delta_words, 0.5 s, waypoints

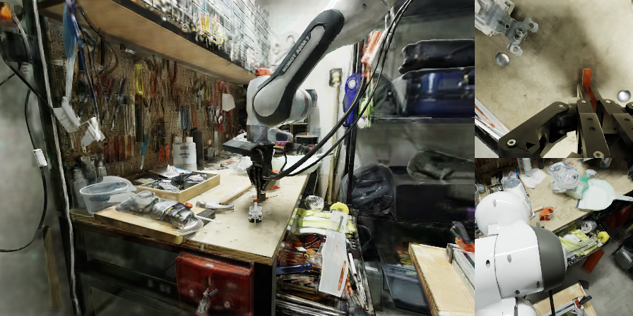R 69 238 670, -1 100 0, -51 0 86, 7. Camera 252, 0 17 99, 100 1 0

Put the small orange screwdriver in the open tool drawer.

R up 32 tipaway 0 close 7
